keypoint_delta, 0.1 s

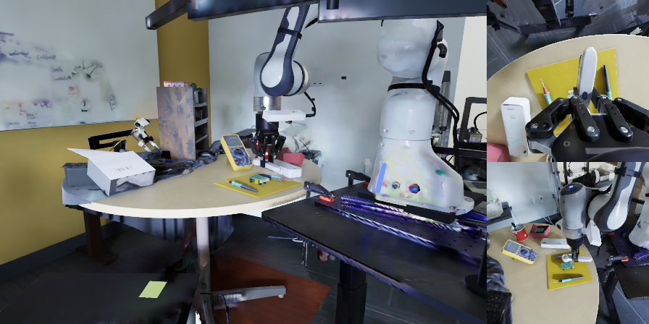R 76 219 988, 0 100 0, -88 0 -47, 27. Camera 304, 0 21 98, 100 1 0

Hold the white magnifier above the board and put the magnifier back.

R500498500477500488524500513
